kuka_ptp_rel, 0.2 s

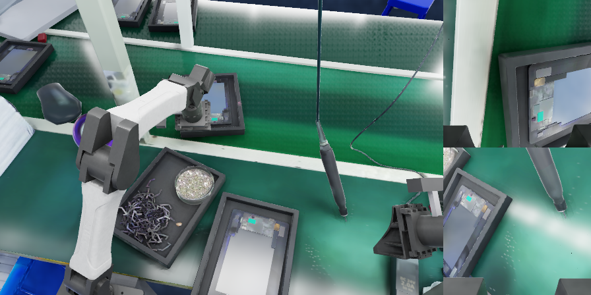R joints -37 82 64 -82 -37 -61, 180 -325 140, 25 57 -78, 42 -79 -44, 20. L joints -16 128 109 -49 -12 -115, 521 125 84, 41 10 -91, 89 18 42, 34. Camera -79 -24 771, 59 11 -80, 18 -98 0

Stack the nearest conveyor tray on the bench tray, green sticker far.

R: PTP_REL {A1 0.07, A2 -0.37, A3 -0.18, A4 0.18, A5 -0.01, A6 -0.01}
L: PTP_REL {A1 0.04, A2 0.25, A3 0.27, A4 -0.09, A5 0.05, A6 0.05}
